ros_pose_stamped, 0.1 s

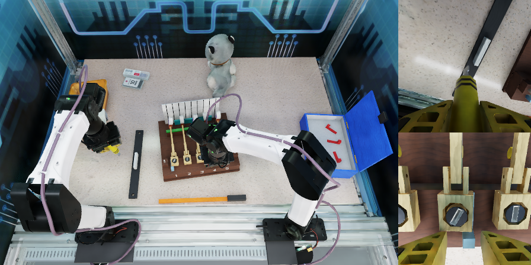R 223 -54 67, 15 -1 -99, 16 -99 4, 27. L 227 282 177, 7 -8 -99, 40 -91 10, 21. Camera -173 7 956, 50 0 -87, -1 -100 0
right_pose: {position: {x: 0.2227, y: -0.0541, z: 0.0675}, orientation: {x: 0.994, y: 0.081, z: 0.076, w: 0.013}}
right_gripper: {position: 0.0266}
left_pose: {position: {x: 0.2274, y: 0.2818, z: 0.1774}, orientation: {x: 0.977, y: 0.204, z: 0.026, w: 0.046}}
left_gripper: {position: 0.0206}

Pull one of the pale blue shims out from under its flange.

right_pose: {position: {x: 0.2189, y: -0.0578, z: 0.0635}, orientation: {x: 0.994, y: 0.075, z: 0.074, w: 0.022}}
right_gripper: {position: 0.0257}
left_pose: {position: {x: 0.2274, y: 0.2817, z: 0.1773}, orientation: {x: 0.978, y: 0.204, z: 0.025, w: 0.046}}
left_gripper: {position: 0.0000}
